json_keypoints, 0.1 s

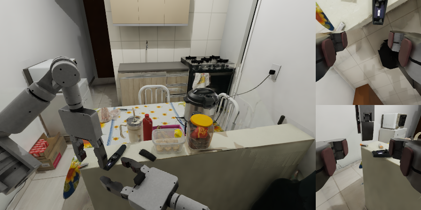R 496 192 91, 53 83 -17, 84 -55 -3, 101. L 544 304 93, 0 -1 -100, -34 -94 1, 102. Base. Camera 52 0 666, 88 0 -48, 0 -100 0
{"right": {"points": [431.7, 92.8, 111.4, 445.0, 225.2, 92.6, 546.3, 159.1, 88.6]}, "left": {"points": [544.1, 304.9, 213.4, 523.1, 246.9, 93.7, 564.6, 361.7, 93.1]}, "base": [0.0, 0.0, 0.000]}

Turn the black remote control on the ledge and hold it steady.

{"right": {"points": [431.7, 92.9, 111.3, 445.1, 225.2, 92.5, 546.4, 159.2, 88.7]}, "left": {"points": [544.2, 304.9, 213.4, 523.1, 246.9, 93.8, 564.6, 361.6, 93.0]}, "base": [9.0, -3.8, -0.005]}
